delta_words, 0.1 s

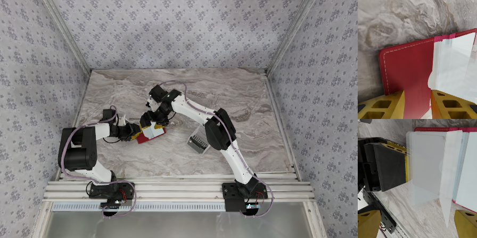R -143 862 452, -58 78 -24, 71 63 33, 70. L -209 934 455, 65 70 29, 65 -71 27, 22. Camera 955, 0 87 50, 100 0 0

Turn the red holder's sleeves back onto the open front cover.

R right 5 down 6 tipnear 1 tipright 1 close 1 L left 3 down 6 near 5 tipnear 1 ccw 1 tipleft 1 close 1
